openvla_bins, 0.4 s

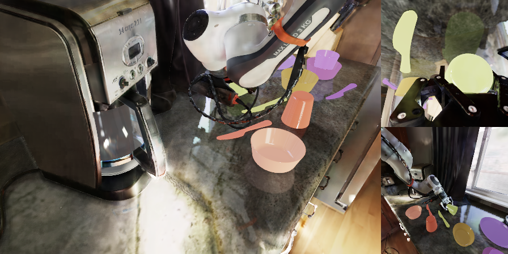R 168 -130 831, 46 25 85, -75 -41 53, 66. Camera 424, 1 -80 -60

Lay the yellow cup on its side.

128 128 128 128 128 128 75
